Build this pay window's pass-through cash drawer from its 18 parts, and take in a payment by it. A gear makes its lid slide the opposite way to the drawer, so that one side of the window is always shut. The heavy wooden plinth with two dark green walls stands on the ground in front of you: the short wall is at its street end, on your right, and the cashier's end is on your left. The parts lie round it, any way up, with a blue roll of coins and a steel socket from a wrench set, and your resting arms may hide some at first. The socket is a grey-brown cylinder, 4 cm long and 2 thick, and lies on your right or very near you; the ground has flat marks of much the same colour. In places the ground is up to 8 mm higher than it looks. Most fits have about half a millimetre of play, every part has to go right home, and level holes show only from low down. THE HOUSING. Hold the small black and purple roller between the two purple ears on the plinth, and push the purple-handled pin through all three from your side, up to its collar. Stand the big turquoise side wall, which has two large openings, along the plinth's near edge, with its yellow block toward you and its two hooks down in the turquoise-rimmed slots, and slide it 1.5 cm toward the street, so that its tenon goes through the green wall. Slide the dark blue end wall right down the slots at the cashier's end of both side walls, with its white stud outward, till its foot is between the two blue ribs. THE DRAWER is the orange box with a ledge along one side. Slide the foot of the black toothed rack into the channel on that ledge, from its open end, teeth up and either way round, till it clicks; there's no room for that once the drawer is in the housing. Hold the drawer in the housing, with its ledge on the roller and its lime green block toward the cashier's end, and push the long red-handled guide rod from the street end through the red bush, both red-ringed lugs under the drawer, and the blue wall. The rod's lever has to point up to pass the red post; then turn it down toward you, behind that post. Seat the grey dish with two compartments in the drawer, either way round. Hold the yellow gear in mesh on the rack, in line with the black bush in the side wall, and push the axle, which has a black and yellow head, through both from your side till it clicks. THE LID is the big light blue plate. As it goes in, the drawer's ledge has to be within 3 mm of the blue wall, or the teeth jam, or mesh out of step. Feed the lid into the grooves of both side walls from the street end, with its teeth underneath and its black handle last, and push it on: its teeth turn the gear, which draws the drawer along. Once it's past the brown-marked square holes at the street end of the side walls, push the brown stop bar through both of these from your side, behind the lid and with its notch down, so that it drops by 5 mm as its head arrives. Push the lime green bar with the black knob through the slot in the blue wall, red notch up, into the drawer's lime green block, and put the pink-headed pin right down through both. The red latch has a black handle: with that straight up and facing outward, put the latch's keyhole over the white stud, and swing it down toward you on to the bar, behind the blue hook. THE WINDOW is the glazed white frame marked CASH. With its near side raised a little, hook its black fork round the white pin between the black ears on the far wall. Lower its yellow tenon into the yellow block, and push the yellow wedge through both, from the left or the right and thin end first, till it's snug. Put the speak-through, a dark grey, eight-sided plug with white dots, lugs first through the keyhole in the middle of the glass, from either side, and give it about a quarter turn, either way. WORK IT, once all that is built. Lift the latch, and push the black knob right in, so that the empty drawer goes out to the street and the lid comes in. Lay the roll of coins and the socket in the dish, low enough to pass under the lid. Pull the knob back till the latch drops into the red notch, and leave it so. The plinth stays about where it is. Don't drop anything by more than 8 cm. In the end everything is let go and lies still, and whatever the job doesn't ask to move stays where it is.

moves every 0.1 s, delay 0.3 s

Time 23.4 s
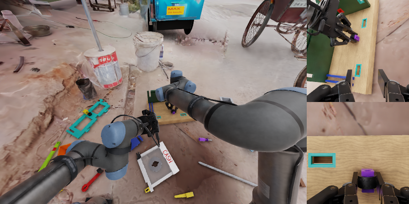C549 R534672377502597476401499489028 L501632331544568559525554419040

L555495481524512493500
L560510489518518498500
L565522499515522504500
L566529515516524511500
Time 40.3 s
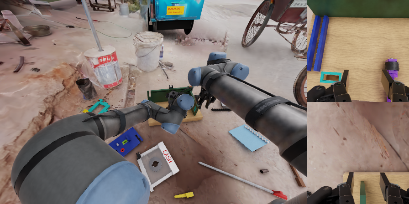C549 R577635356502597476401499489041 L519658372484587546598507521050

R501500500 L431481524483488497500
L430478519483488496500
L430476511483487495500
L430472507483486494500
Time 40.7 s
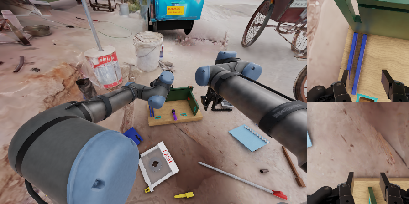C549 R582632352502597476401499489041 L494653385479595522594512533050

L430470501484486493500
L431469498484486492500
L430483504487486492500
L429494514489487492500
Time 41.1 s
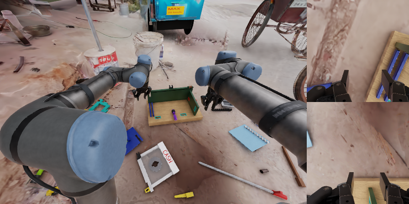C549 R582632352502597476401499489041 L468644389484599498588515546050

L428512520492488493500
L429516521493489493500
L429521518495489493500
L429520517495490492500
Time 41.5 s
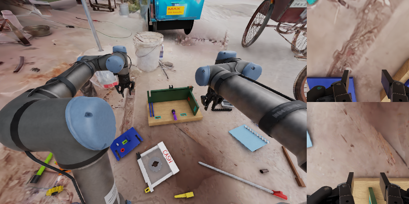C549 R582632352502597476401499489041 L442638391496598480580515558050

L428520512496490492500
L428520510496490492500
L427521505496489493500
L427521503496489492500
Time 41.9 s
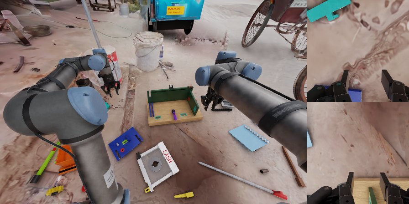C549 R582632352502597476401499489041 L416644398509596474573512568050

L426521498497489492500
L427521495498489492500
L428521491498489492500
L428521489499489492500
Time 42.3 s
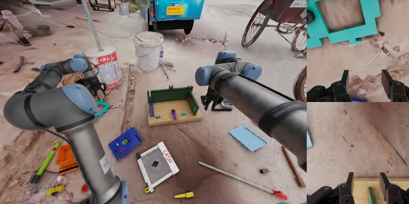C549 R582632352502597476401499489041 L389651399522593472564508577050

L430521486499489491500
L431521483500489492500
L445518485500491493500
L458514487500493495500
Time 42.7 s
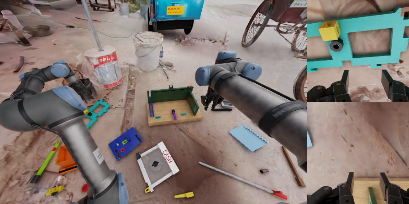C549 R582632352502597476401499489041 L362659396535590474553504585050

L480508493500497497500
L491504496
hold
hold
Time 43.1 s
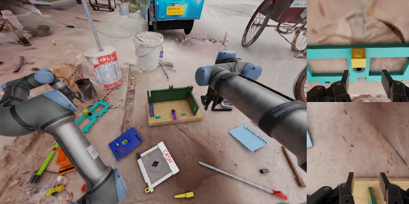C549 R582632352502597476401499489041 L343664391544587479543500590050

hold
L504508498
L507515495
L511521493
L511519494499500500500
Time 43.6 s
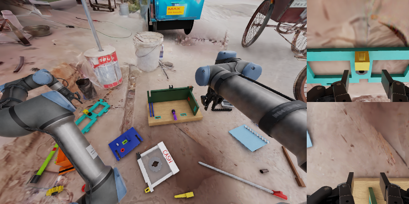C549 R582632352502597476401499489041 L342665390545587479543500590050

L512521494
L512521494
L512520495
L510516496
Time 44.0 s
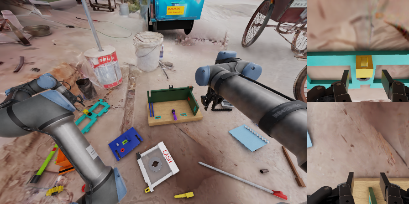C549 R582632352502597476401499489041 L345672388545587478543500590050

L508511498
L506508498
L504504500
L502502499
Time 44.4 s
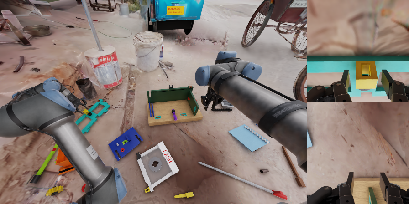C549 R582632352502597476401499489041 L349679386545586478543500590050

L501500500500500500460
L501500500500500500460
L501500500500500500460
L501500500500500500466
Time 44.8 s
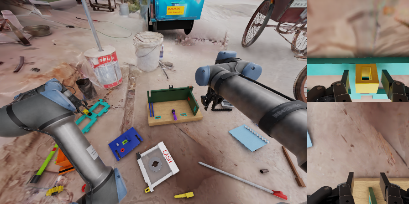C549 R582632352502597476401499489041 L350681385545586478543500590050

L501500500500500500469
L501500500500500500469
R513495501 L500487501500500500469
R527489501 L500475501
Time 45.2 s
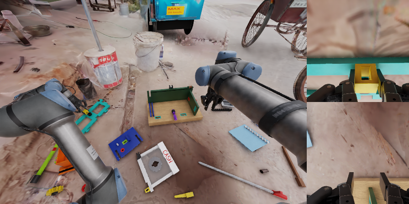C549 R582632352502597476401499489041 L350681385545586478543500590031

R544482500 L506460504501502503490
R551479499 L514454506501504505490
R552478497 L529455510501509510490
R549480495 L538460513502512513490
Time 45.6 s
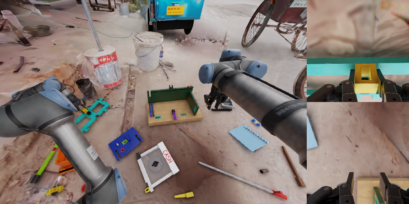C549 R588630353502597476401499489041 L350676385545587478543501590032

R537484494 L545463514503513515490
R529488495 L544463513504512515490
R514494497 L544462511504512515490
R506498499 L544462510505512515490
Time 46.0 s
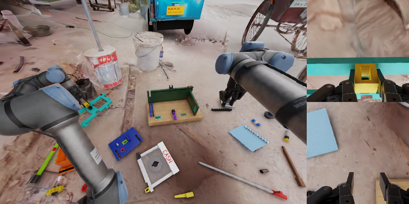C549 R606622351502597476401499489041 L361660389531592475553505585032

L544461508505511514490
L544461507506511514490
L544460505506510514490
L544460503507510513490
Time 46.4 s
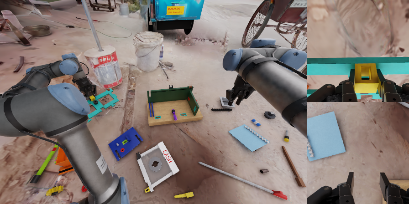C549 R612620350502597476401499489041 L378646394509597477564512576032

L544459501508509513490
L544459499508510512490
L543458497509509512490
L543458496509509512490
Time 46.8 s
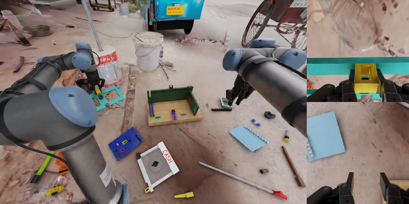C549 R612620351502597476401499489041 L394632395489598485571518568032

L542458494510508511490
L542458492510508511490
L541458489510507510490
L541457488511507510490
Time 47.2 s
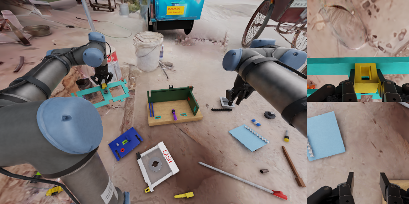C549 R612620351502597476401499489041 L410617395473596498575522562032

L539457485511507509490
L538457483512507508490
L537457481512506508490
L537457480512506507490
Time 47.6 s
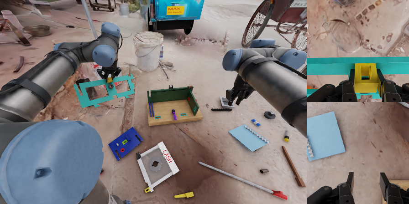C549 R612620351502597476401499489041 L426601391462591514578524558032

L523472487508503505490
L509488494503501502490
hold
hold
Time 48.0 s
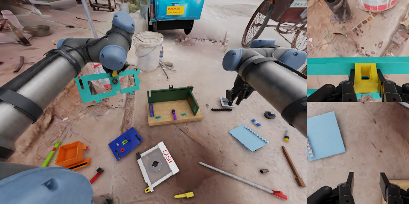C549 R612620351502597476401499489041 L439586384455584530580524555032

hold
hold
L512484491505502502490
L525469482510504504490
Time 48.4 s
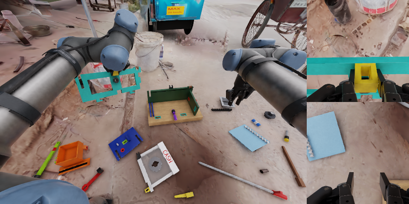C549 R612620351502597476401499489041 L440585383454583531580524555032

L537460474514507505490
L539464475514507505490
L544489491512508503490
L547511507510507502490
L548532518507508500490
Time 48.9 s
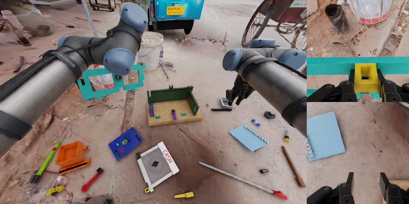C549 R612620351502597476401499489041 L450575377452576544582521553032

L546535517506508500490
L545538515505508499490
L546539513505507500490
L546540508505507499490
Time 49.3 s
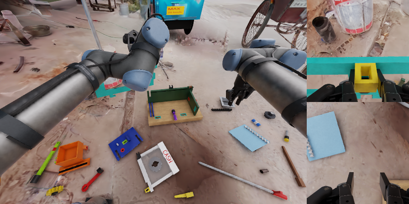C549 R612620351502597476401499489041 L467578379456569557587516547032

L546540505505508500490
L546540501505508499490
L546540499505508499490
L545541494505507499490
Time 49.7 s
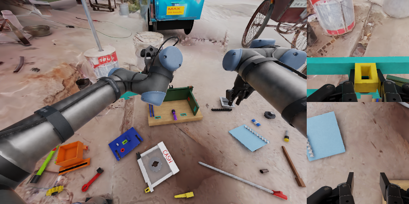C549 R612620351502597476401499489041 L484592384462565566591512540032

L544541491505508499490
L544541487506508499490
L542540484506508498490
L541540480506508498490
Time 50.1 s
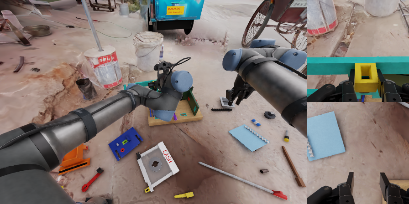C549 R612620351502597476401499489041 L501607383470561574595508531032

L540541477505508498490
L537539474505508498490
L534538472505507498490
L525530475504506498490
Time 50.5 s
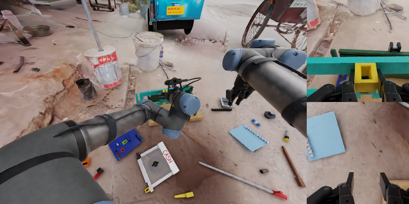C549 R612620351502597476401499489041 L516622377480556581598504522032

L519524480503505499490
L509511489501503500490
L505505495
hold
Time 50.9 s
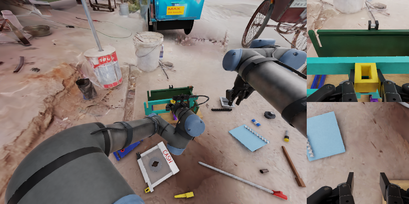C549 R612620351502597476401499489041 L528634368489551585599500513032

hold
hold
hold
L502503500
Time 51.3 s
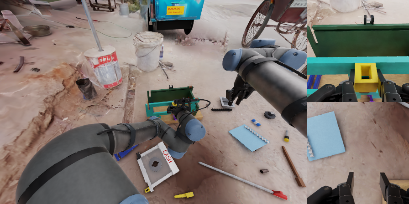C549 R612620351502597476401499489041 L530637366490551586599500511032

L504506500
L505510500
L504509500
L502507500
L501505500
L500505500
L500506500
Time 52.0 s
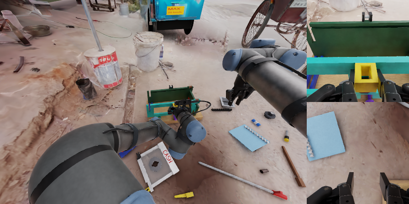C549 R612620351502597476401499489041 L531639366490551586599500511032

L500506500
L500506500
L500507499
L499507499
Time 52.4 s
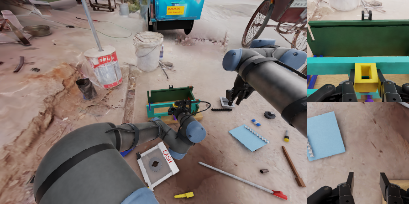C549 R612620351502597476401499489041 L531640366490550586599500511032

L499507499
L499507500
L500506500
L500506500
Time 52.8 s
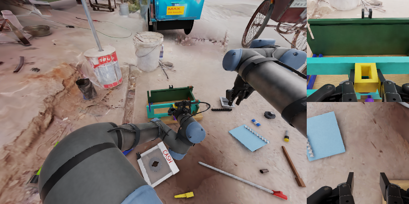C549 R612620351502597476401499489041 L531642366490550586599500511032

L500506500
L499506500
L499505500
L499504500
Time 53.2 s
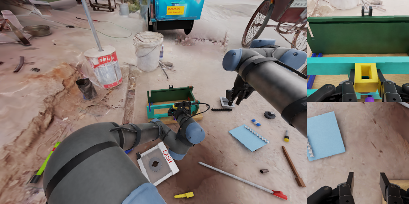C549 R612620351502597476401499489041 L531643366490550586599500511032

L500503500
L500502500
L500502500
hold
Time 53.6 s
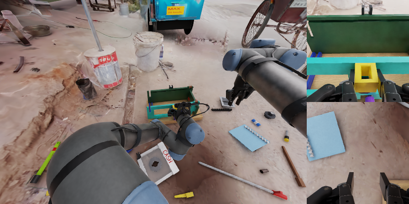C549 R612620351502597476401499489041 L531644366490550586599500511032

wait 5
L501500500
L502500500
L503500500
L504500500
L505500500
L505500500
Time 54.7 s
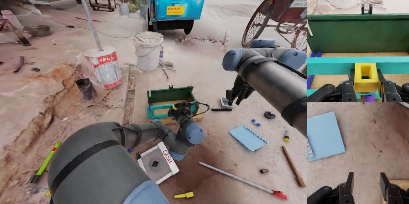C549 R612620351502597476401499489041 L532644366490551586599500511032

L505500500
L504500500
L504500500
L505500500
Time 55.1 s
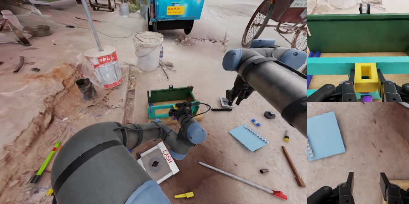C549 R612620351502597476401499489041 L533644366490551586599500511032

L500500500
L500500500500500500490
L500500499
hold
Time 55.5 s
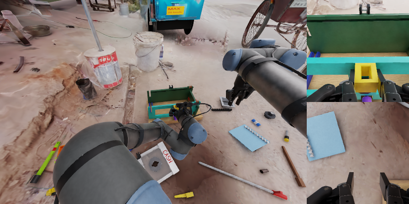C549 R612620351502597476401499489041 L533644367489550586599501512032

hold
hold
hold
hold
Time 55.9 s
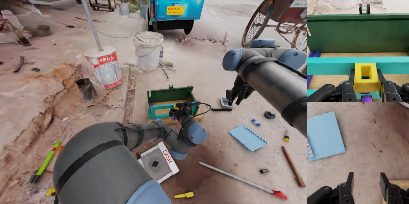C549 R612620351502597476401499489041 L533644366489550586599501512032

L501499500
L502499500
L504499500
L504499500
L505499500
L504499501
L505499501
L504499501
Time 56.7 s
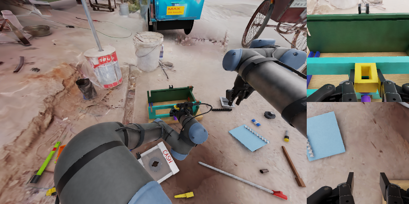C549 R612620351502597476401499489041 L534644366489551586599501512032

L504499501
L504499501
L504499501
L500500500
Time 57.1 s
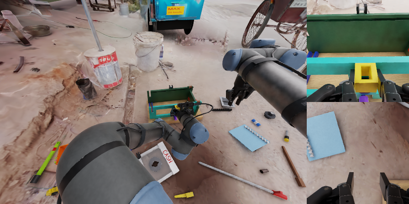C549 R612620351502597476401499489041 L535644366489551586599501512032

L500500500500500500490
hold
hold
hold
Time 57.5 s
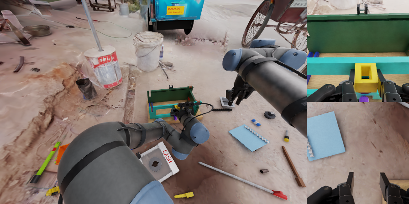C549 R612620351502597476401499489041 L535644367488550586599501513032

hold
L500500500500500500514
L500500500500500500513
L500500500500500500513
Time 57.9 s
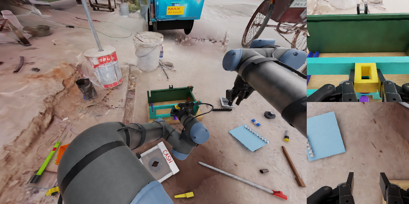C549 R612620351502597476401499489041 L535644367488550586599502513032

L500500500500500500508
hold
hold
L502490483
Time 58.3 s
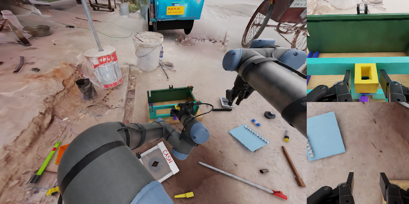C549 R612620351502597476401499489041 L535644367488550586599502513044

L505480467
L487482458496498499488
L468492462492495499488
L447506470487492498488
L440514476486491498500
